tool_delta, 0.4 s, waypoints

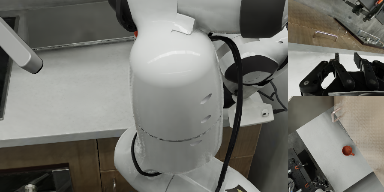R 112 772 763, -53 83 16, -75 -38 -53, 40. Camera 990, 0 67 74, 100 0 0

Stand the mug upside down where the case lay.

R439492487489513475501
